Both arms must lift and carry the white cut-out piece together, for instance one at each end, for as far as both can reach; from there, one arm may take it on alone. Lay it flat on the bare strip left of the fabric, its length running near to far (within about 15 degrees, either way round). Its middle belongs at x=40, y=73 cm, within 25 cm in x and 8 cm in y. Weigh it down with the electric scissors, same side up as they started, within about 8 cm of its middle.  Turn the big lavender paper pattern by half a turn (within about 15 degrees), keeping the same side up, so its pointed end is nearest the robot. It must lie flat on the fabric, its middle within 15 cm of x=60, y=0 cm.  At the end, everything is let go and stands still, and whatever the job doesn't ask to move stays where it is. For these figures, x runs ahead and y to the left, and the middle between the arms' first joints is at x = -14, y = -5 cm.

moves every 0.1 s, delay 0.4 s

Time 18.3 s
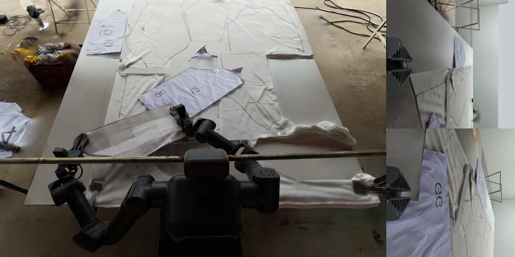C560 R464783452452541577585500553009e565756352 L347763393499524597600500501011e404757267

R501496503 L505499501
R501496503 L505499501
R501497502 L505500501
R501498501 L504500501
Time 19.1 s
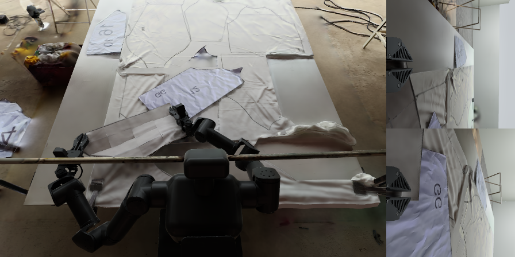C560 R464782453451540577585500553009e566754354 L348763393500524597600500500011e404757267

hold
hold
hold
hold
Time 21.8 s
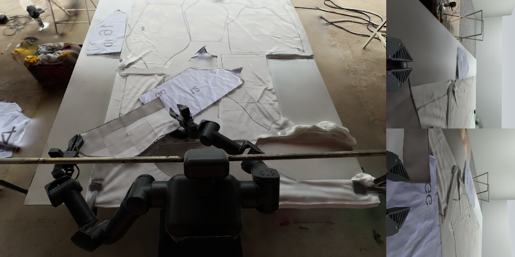C560 R471773446451534580586502552043e575757351 L337764391489526596599500511010e402756268

R526487476492505502500 L478501496499493500490
R518492484495503502500 L486501497499496500490
R520493486495504502500 L487500496499495500490
R526495480493505501500 L484502495499494500490
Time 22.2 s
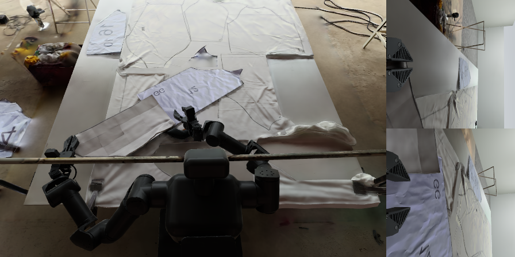C560 R480768437455542579588509546043e582757349 L329765389482528594598500519010e401756269

R529492478493505501500 L483501495499493500490
R520494486496503501500 L488502497499495499490
R522497488 L490501497499496499490
R529499484498501501500 L488501495499495500490
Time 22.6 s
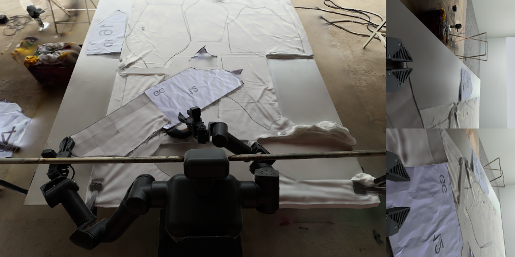C560 R487766430458547577590514540043e586759346 L324765388476529592597500525010e401756270

R535499482 L484502494498493500490
R524499489 L490501496499495500490
R524503491501495500500 L491501496499496500490
R529506489503490500500 L488502495498494499490
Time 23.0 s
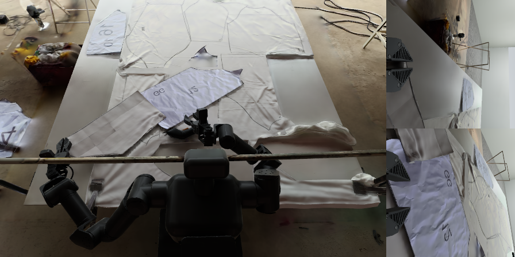C560 R498764423459550576591518537043e595759342 L318767386468532589594500534010e401756270

R538508491504491499500e549486468 L485503493498493499490
R536510490505487499500e549480463 L484501493499492499490
R535512490506484500500 L482504492498490499490e502505508
R537513492506484499500 L482505491497490499491
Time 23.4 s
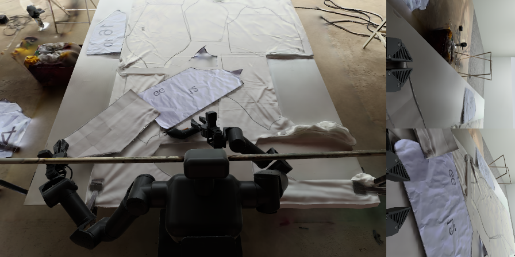C560 R506765419453549574588518544043e607756334 L314768383462534586591500541010e401756271

R534515491505483499500 L483505491498490498491
R533514494504483499500 L482506491498490498491
R532515496504484498500 L483507492498490498491
R529511499504483498500 L483510491498490498491
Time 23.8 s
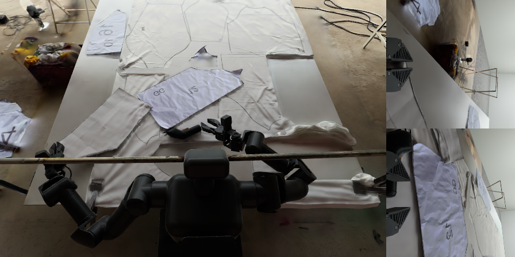C560 R519768414434541563572514568043e627744321 L306770379450538578584500554010e401757273

R526509499503483498500 L484511492498490498491
R525505506502483497500 L485515492497490498491
R521502510502483496500e494507512 L485517493497490497491
R518500516502483496500e488514519 L486519493498490497491
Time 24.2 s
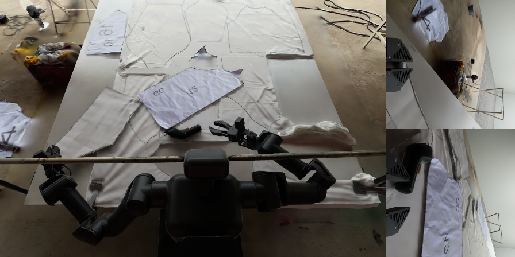C560 R529772411419538545552509585043e635734316 L299773375441542569575500566010e401759277

R515498517502483496500 L487520493498490497491
R514497519503485496500 L489521493498491497491
R510497517502487496500 L491519495498493497491
R507498514502490497500 L493516496499495498491
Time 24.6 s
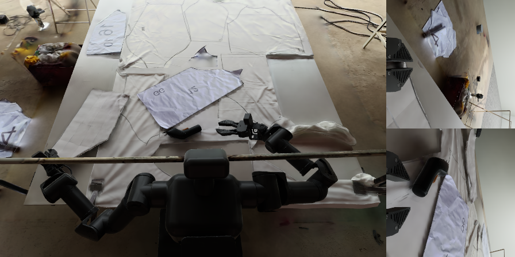C560 R536774413412541525530506595043e634734319 L293779372433546559566500575010e401760280

R504497509501495499500 L497509498499497499491
R503498507501496499500 L498508499499497499491
R503500506501494498500 L497509499499497499491
R503500507501494498500 L497510498
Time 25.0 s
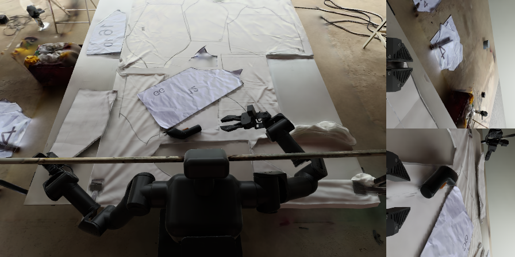C560 R540774418412546508511502599043e629738328 L289786369429549550558500582010e402762284

R503499506501496498500 L498508498500498499491
R502499505501497499500 L499508498499498499491e503503507
R502499505501496499500 L499508499499498499491
R502501505500496499500 L499507500500498498491
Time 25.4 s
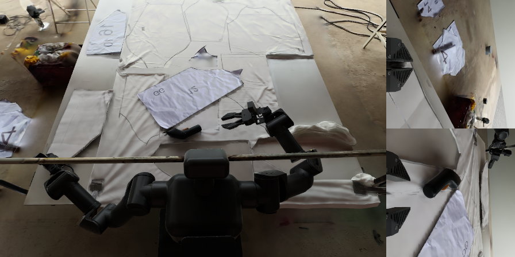C560 R542774420412548502503501600043e625738333 L288788369428550547555500584010e402762286

R502500505501497499500 L498507499
R501500503 L499505500
L500503500
L501503500
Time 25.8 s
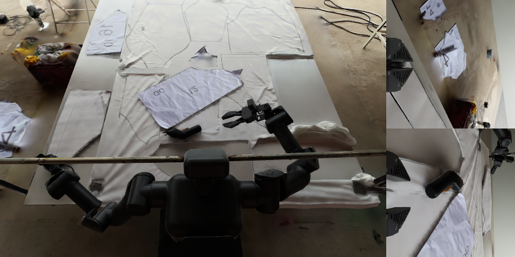C560 R543774422413550498497500600043e623739337 L287790368427551545552500585010e402763288

L501503500
L501503501
L501503501
L501502500
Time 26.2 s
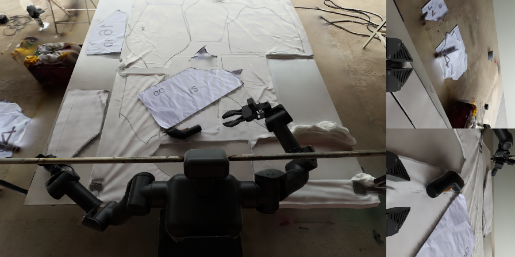C560 R543774422413550497496499600043e622739338 L287791368427551545552500586010e402763289

hold
hold
hold
L501501500500499500531
L501501500500499500531
L501500501500500500526
L500499501500500500511
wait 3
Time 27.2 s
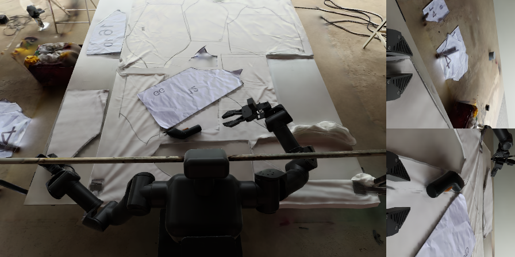C560 R543774422413550497496499600043e622739338 L287791367427552544551500586038e403763289

hold
L506477502500500500510
L513455503500500500510
L521455507502506503512
L529472508503511504508
L531492503501511502505
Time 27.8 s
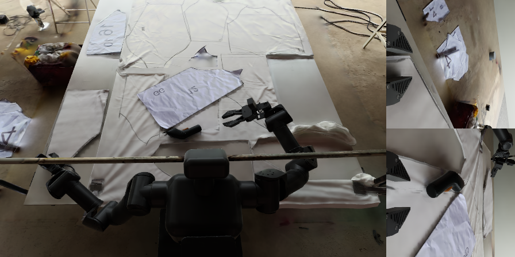C560 R543774422413550497496499600043e622739338 L289790368428554543551500586041e403763288

L531492504502512502505
L533492506503514502500
L525496503502511501500
L525496503501511501500
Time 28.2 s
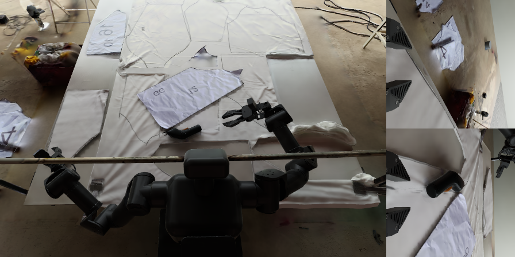C560 R543774422413550497496499600043e622739338 L299777371432550553561499579053e404764283

L531494505502514502500
L526496503502512502500
L526497503502511501505
L531496506503514501505e507499486
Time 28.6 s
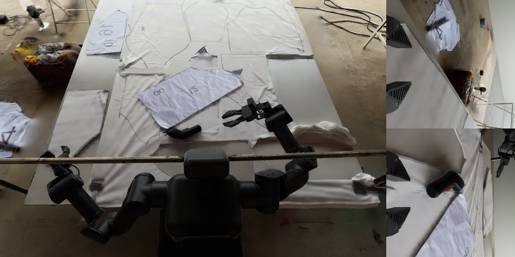C560 R543774422413550497496499600043e622739338 L313775375444546569577498564056e408763274

L526497504502511501500
L525498503501511501500
L532496506502514501500
L526498504502511501500
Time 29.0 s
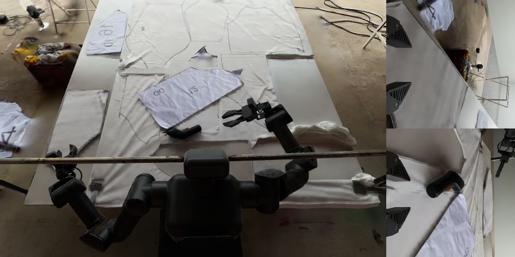C560 R543774422413550497496499600043e622739338 L325773378457543579587497549060e410762267

L527500505502512500505
L533499507502514500505
L527501504501511500500
L528500505501512500500
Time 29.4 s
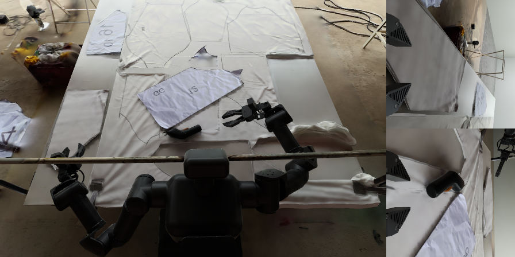C560 R543774422413550497496499600043e622739338 L335772380469540586593497536061e411761263

L533500507502514500500
L529501506501512501500
L528502505501512500505
L533500507501513500505
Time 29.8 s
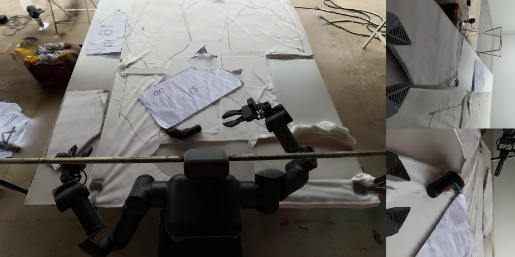C560 R543774422413550497496499600043e622739338 L349771383488537592599496515065e411759260

L530502507501512500500
L532501507501513501505
L533501507501513501500
L532501507501512500500e499502505
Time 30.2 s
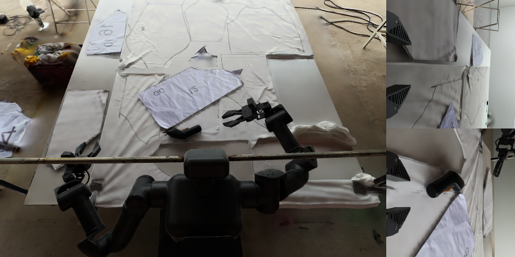C560 R543774422413550497496499600043e622739338 L360771385502536593600495499068e411758259

L533501508501513500500e498503507
L535499509502513500500
L533500508502512500500
L533501508502513500506
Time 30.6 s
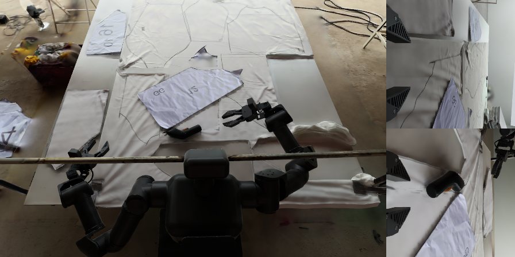C560 R543774422413550497496499600043e622739338 L374771388519535592598496481073e409757260

L535501509501514500506
L533501508501513500505
L533500508501513500505
L534501508501513500500
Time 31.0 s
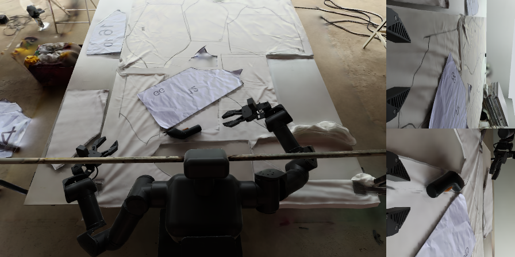C560 R543774422413550497496499600043e622739338 L390771392538532587592497461075e407758264

L533500508501512500500
L534501507501513500500
L535500508501514500500
L532501507501513500500
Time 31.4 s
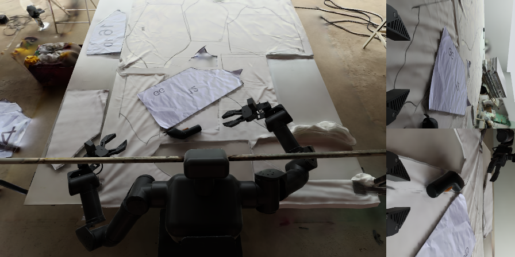C560 R543774422413550497496499600043e622739338 L404771395554530579583498444081e404758268

L532501507501513500506
L534501507500514500506
L531500507500512500505
L531500506500513500505
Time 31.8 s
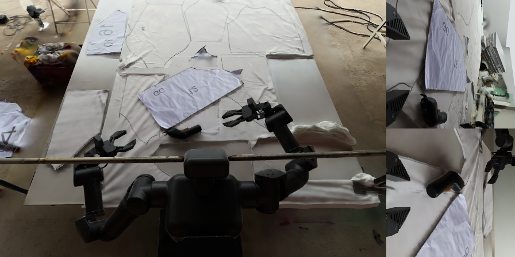C560 R543774422413550497496499600043e622739338 L416771398566529569573498431081e400757274

L534501506500515500500
L529500506501512500500e497502526
L530500506501512500500e500504527
L534500507500514500500
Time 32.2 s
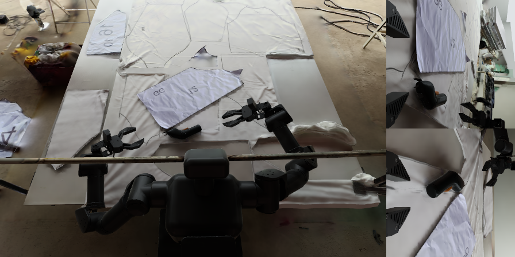C560 R543774422413550497496499600043e622739338 L429771400578529556559498419087e397757283

L529500506500513501500
L529500506501513501506
L533501507500514500506
L529501506500512500505
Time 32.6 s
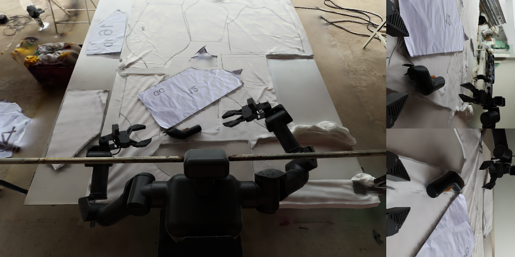C560 R543774422413550497496499600043e622739338 L444771402588529538540499408089e396757295

L528500506501513500505
L533501506501515500500
L529500507500512500500
L529500507500512500500
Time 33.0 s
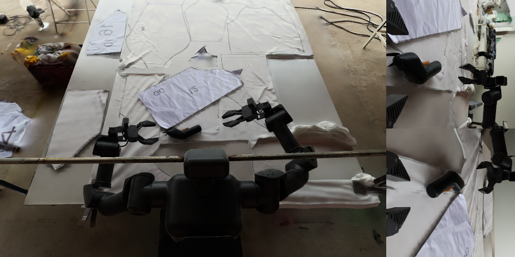C560 R543774422413550497496499600043e622739338 L454772404592530523525499403095e397758306

L529501506500513500500
L529500506501512499500
L515499505501506500500
L512500504500505500506
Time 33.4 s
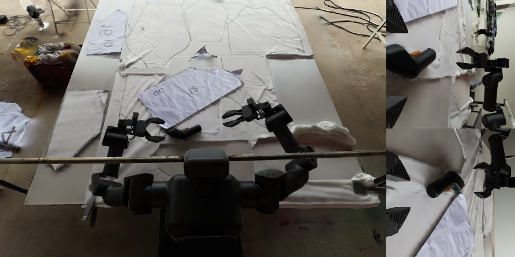C560 R543774422413550497496499600043e622739338 L465772406595531506506499400097e402759319

L513502502500506500506
L515502502500506500505e504493517
L511502502500505500500e500491514
L507503503500504501500
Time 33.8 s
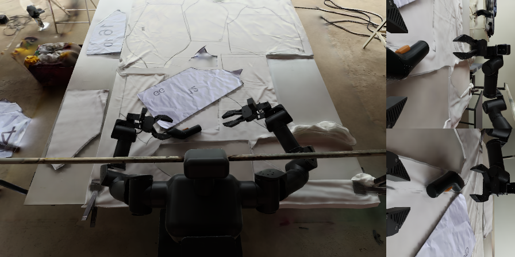C560 R543774422413550497496499600043e622739338 L474773408595530493493500400099e408758329

L506502502500503500500
L506500501500503500500
L505501501
L506501501500502500500e499493508
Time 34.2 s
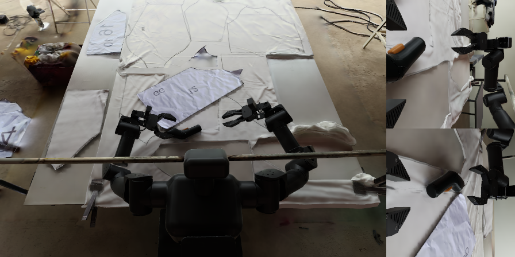C560 R543774422413550497496499600043e622739338 L478773408594530487487499401103e409757333

L506501501500503500500e498492508
L503502501
hold
hold
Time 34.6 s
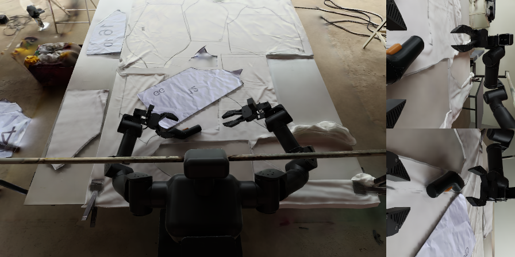C560 R543774422413550497496499600043e622739338 L481773409594530484483499401103e411755337

hold
hold
L499512499
L497522498
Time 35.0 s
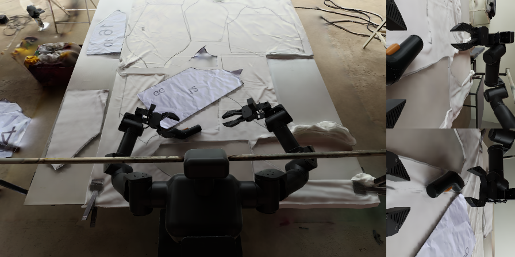C560 R543774422413550497496499600043e622739338 L482774409594530483482500402103e411755338

L497522498
L498518498
L499515499
L499515499e499497502
L499512499e498496503
L497511500
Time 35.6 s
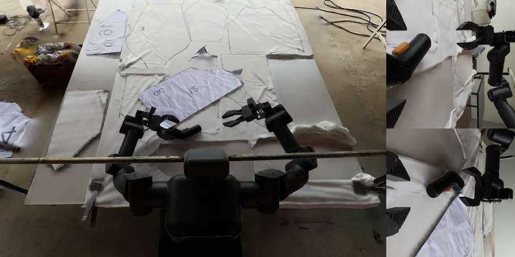C560 R543774422413550497496499600043e622739338 L481780408594530483482500402103e412755338

L499508500
L500504500
L500504499
L500505499
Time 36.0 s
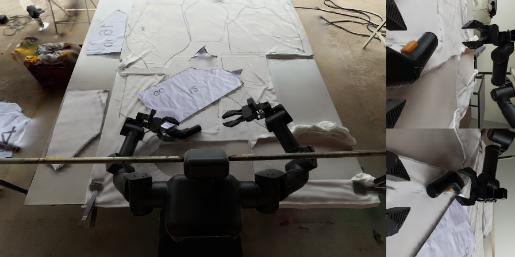C560 R543774422413550497496499600043e622739338 L481785408594530482482500402103e413755339

L500507500e498496503
L500507499e498495504
L498506500500500501460
L499502500500500500460
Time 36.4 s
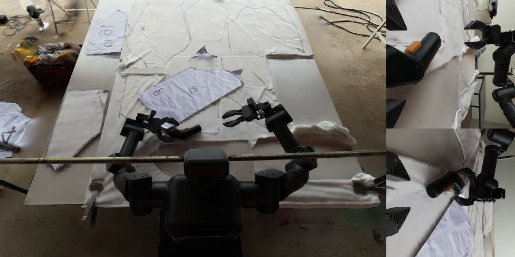C560 R543774422413550497496499600043e622739338 L481787408594530483482500402103e413755339

L499500501500500500460
L500500500500500500460
L500500501500499500460
L500500501500499500460
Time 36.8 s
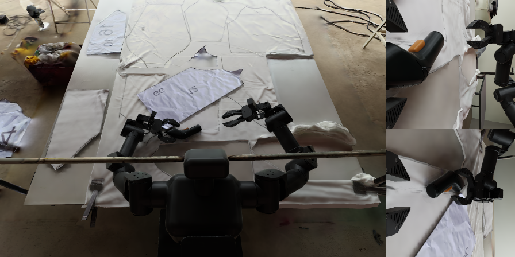C560 R543774422413550497496499600043e622739338 L480789408594530482482500402082e413755340

L500500500500500500460
L500500500500500500460
L500500500500500500460
hold
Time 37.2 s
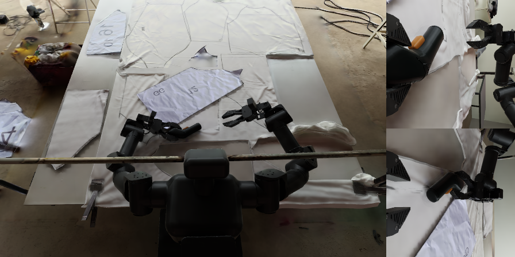C560 R543774422413550497496499600043e622739338 L481788408594530482482500402061e413754340

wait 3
L499483500
L498466500
L485461502502497500490
L474467505502494500490
L465482506501490500490
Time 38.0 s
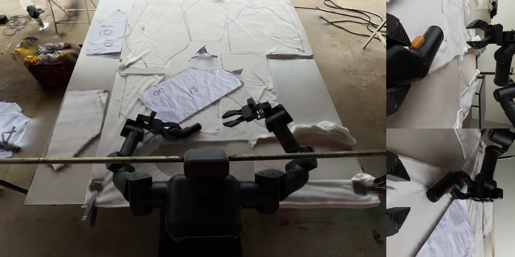C560 R543774422413550497496499600043e622739338 L480786408594531482482498402061e410753338

L465491507501489499490
L464497506500488500490
L464496508501487500490
L464495507501487500490
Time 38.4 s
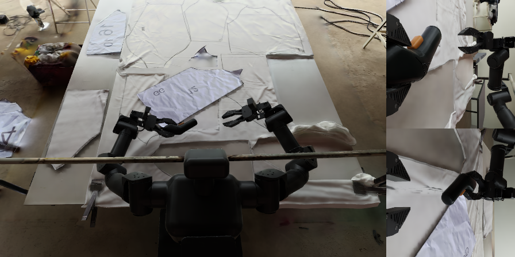C560 R543774422413550497496499600043e622739338 L471776410595531491491499400061e403749334

L465495507501488499490
L465496507501488499490
L464496508501488500490
L464496508500488500490
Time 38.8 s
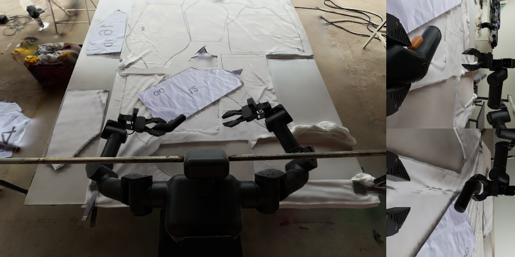C560 R543774422413550497496499600043e622739338 L456776413594532508509498400061e395746326

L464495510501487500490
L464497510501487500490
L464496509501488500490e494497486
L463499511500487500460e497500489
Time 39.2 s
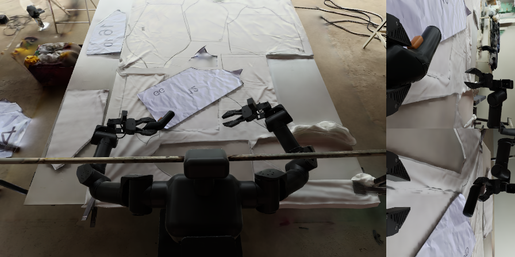C560 R543774422413550497496499600043e622739338 L441776416591532527529498404061e389743318

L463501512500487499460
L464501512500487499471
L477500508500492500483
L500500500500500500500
